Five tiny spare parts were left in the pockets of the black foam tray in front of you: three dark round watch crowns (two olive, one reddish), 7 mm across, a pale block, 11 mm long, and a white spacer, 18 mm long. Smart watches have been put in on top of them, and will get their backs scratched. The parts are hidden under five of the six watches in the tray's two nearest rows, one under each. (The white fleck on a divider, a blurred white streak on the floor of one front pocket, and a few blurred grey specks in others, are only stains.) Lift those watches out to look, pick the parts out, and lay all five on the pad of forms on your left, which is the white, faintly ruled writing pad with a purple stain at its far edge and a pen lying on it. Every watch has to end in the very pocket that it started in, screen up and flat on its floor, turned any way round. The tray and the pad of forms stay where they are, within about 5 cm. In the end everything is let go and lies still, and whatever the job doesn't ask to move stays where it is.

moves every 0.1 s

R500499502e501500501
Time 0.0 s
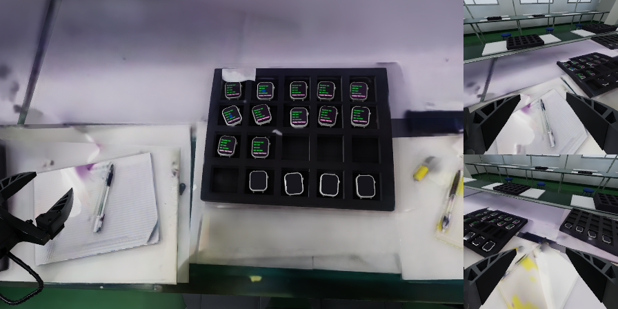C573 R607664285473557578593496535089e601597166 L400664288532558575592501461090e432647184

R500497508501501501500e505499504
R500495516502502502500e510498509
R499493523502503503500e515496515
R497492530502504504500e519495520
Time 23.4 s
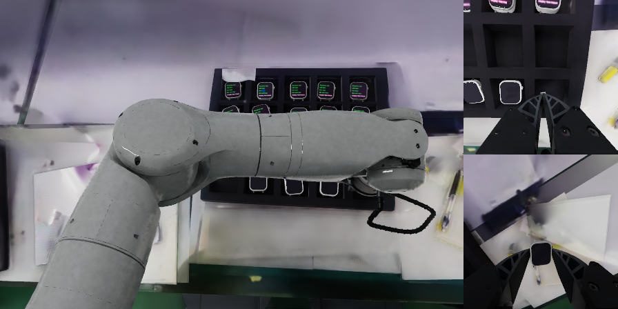C573 R594695298500600500587500450037e622588237 L538705291499600500600501497008e464615286

R500500500500500500490 L502482503
L502482503
R500500500500500500504 L502484503
L503490502
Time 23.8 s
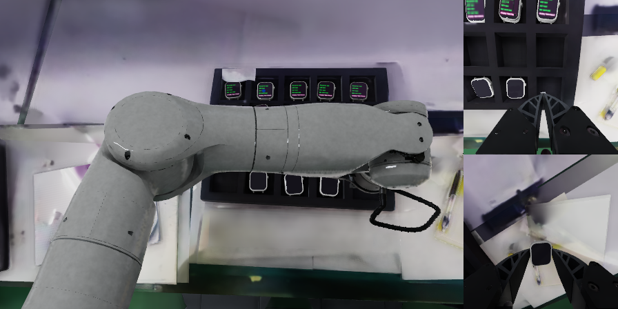C573 R594695298500600500587500450037e622588237 L538700291499600500600501497008e463613287

R500500500500500500490 L503495502
L502497501
R500500500500500500504 L502497501
L502497501
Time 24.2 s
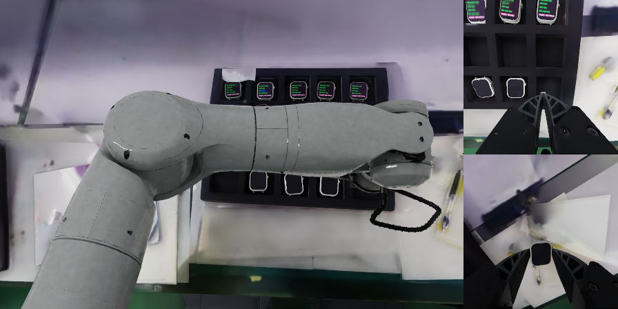C573 R594695298500600500587500450037e622588237 L538699291499600500600501497008e463612287

R500500500500500500490 L502498502
L502498501
R500500500500500500504
hold
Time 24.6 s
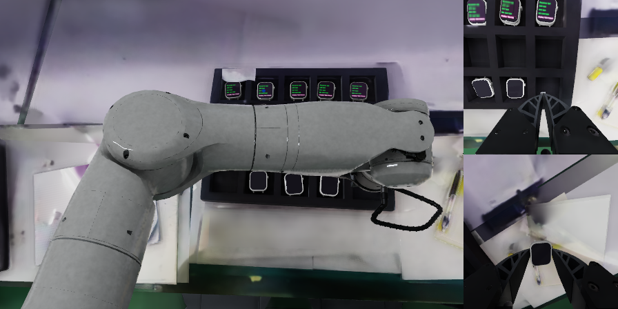C573 R594695298500600500587500450037e622588237 L539699291500600500600500497008e463612287

R500500500500500500490
hold
R500500500500500500504 L497501504e498499501
L485503517503501501500e490495503
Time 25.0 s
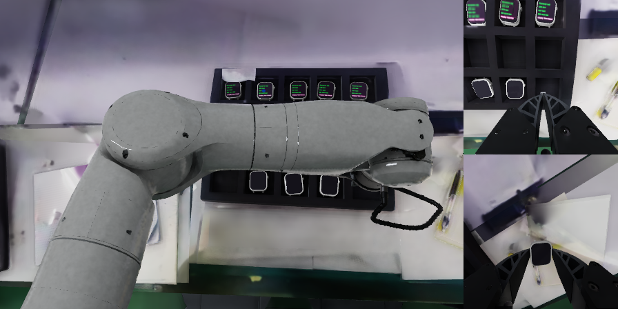C573 R594695298500600500587500450037e622588237 L538699293500600501600500497008e461611287

R500500500500500500490 L467506535507503503500e480489507
L449506550510504505500e469483509
R500500500500500500504 L432503561512504506500e460476509
L417499566512504507500e452470507
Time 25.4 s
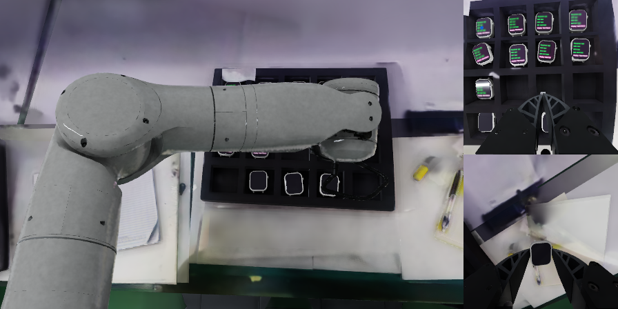C573 R594695298500600500587500450037e622588237 L517701312495599515599506491008e448604290

R500500500500500500490 L402494566511505509500e446466502
L391489559509504510500e441463496
R500500500500500500504 L384484547506503509500e438460488
L380480531503501508500e436460479
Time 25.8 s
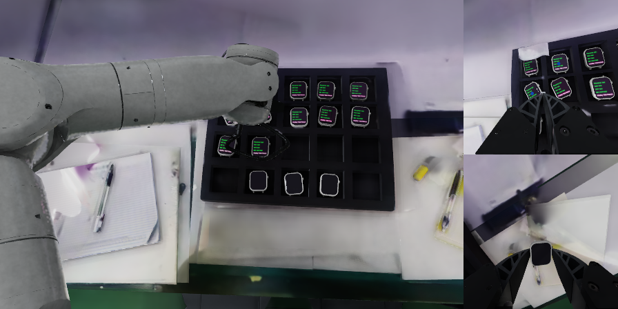C573 R594695298500600500587500450037e622588237 L475697333485596525597519485008e425590287

R500500500500500500490 L382479514500500507500e437462470
L390481495497499504500e440467463
R500500500500500500504 L402484478494497501500e444473456
L418489464492496498500e449481452
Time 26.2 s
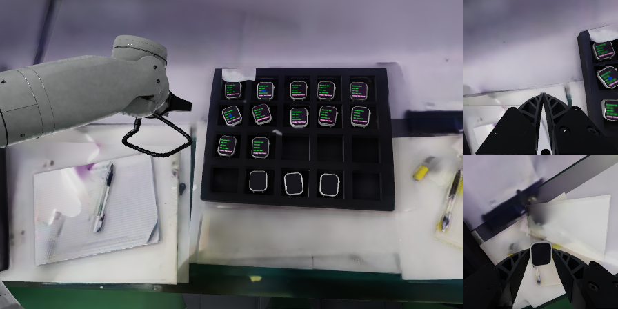C573 R594695298500600500587500450037e622588237 L433691329482597518596521484008e402578273

R500500500500500500490 L436494456492495495500e456488450
L454498451492495493500e462494451
R500500500500500500504 L471501451492496491500e470500454
L485503455493497490500e477504460
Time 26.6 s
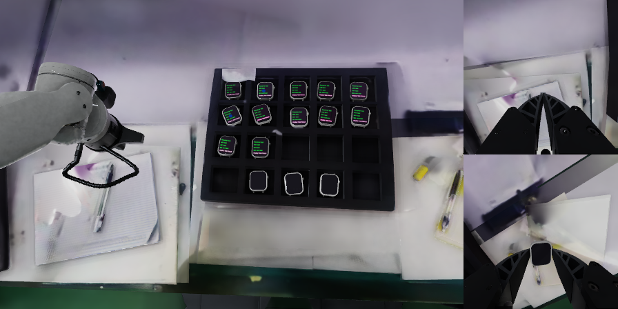C573 R594695298500600500587500450037e622588237 L417691310492600506599509487008e388576255

R500500500500500500490 L493503463494498491500e483506467
L499502473496499493500e488506476
R500500500500500500504 L500502484498499496500e494504486
L500501493e498502494
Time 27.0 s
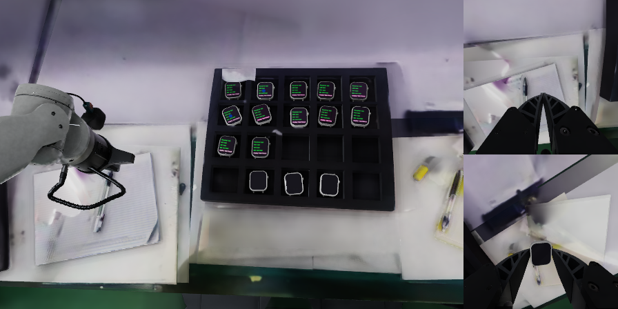C573 R594695298500600500587500450037e622588237 L417692300500600501599500489008e383577246

R500500500500500500490 L499500498
hold
R500500500500500500504
hold
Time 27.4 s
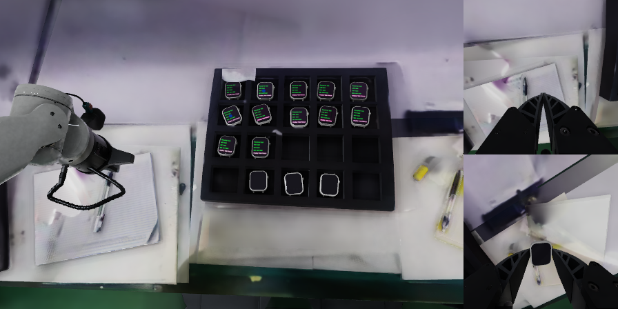C573 R594695298500600500587500450037e622588237 L416692300501600500599499489008e383578246

R500500500500500500490
hold
R500500500500500500504
R495500501499498498500e498499506
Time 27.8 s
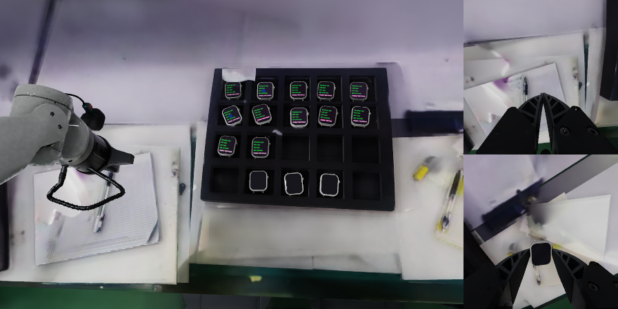C573 R594695298501600500587500451037e621588239 L416692300500600500599500489008e383578246

R480501504499492495490e493499521
R457503507498485493490e485501538
R435505503498479491504e477506551
R417507496498476492500e468513556
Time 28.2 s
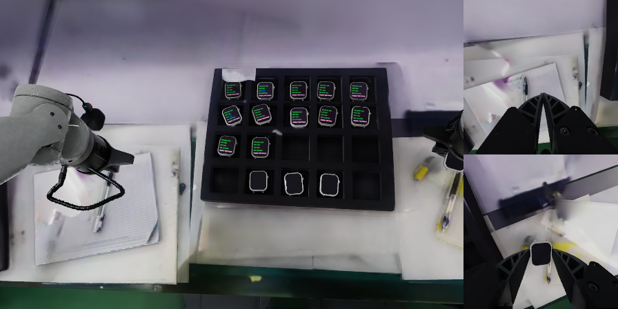C573 R576696300512599499595488470037e615590253 L416692300500600500599500489008e383578246

R407508485498475496490e463519554
R410506476498477499490e461523545
R425503473498482500504e466522533
R451501480499489501500e477515520
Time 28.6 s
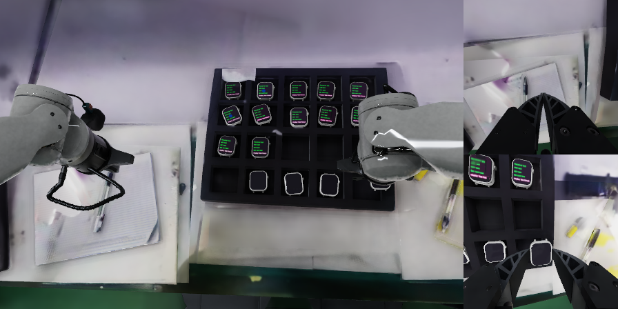C573 R544698291515599500599485497037e602597270 L416692300500600500599500489008e383578246

R479500491500495501490e490506508
R496500498
R500500500500500500504
hold
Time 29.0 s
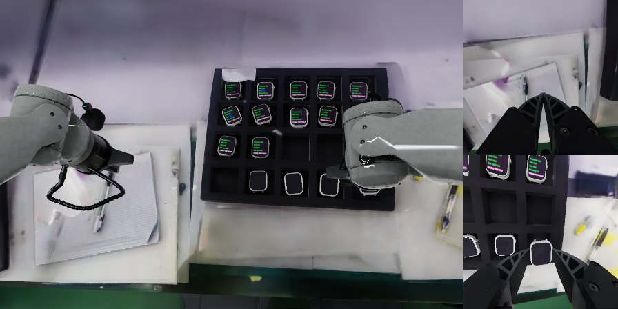C573 R541698290515599501599485500037e600599271 L416692300500600500599500489008e383578246

R500500500500500500490
R500503500 L500506499
R500506500500500500504 L501512499
R500507500 L500512500
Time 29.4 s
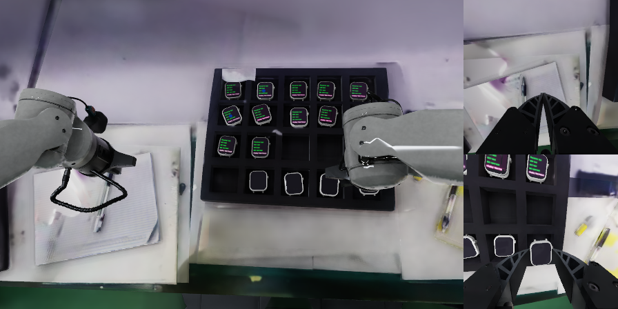C573 R541699290514599501599486500037e599599272 L417695299501600500599499489008e384578247

R500507500499500500490 L500512500
R500508500e495497505 L500514501e506498514
R500507499500500500504e495496505 L500512500e506497513
R501509500 L498509500
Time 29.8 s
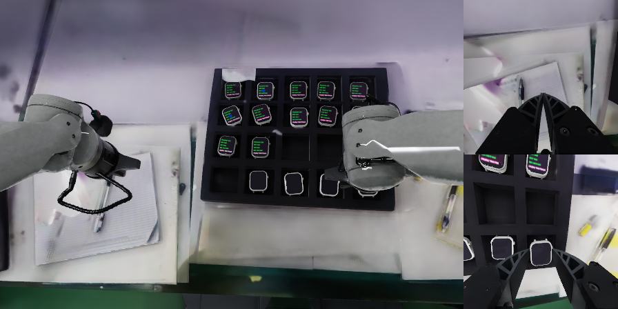C573 R541702290514599501599486500037e598599273 L417699299501600500599499489008e386578251

R500511501500500500490 L499508501
R501512500 L499508501
R501511499500500500504 L500506501
R500511499 L500505501
